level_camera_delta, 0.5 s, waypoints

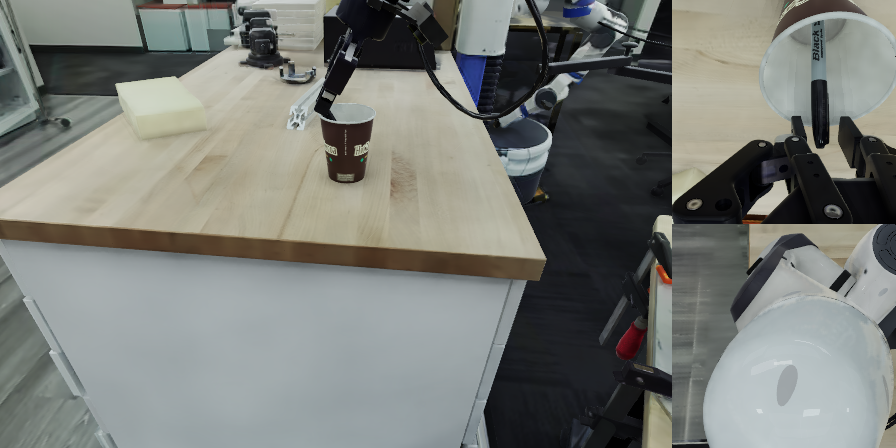R -19 201 630, -43 90 2, -5 0 -100, 31. Camera 324, 0 56 83, 100 0 0

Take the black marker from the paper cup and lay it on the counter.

R501498499500500499469
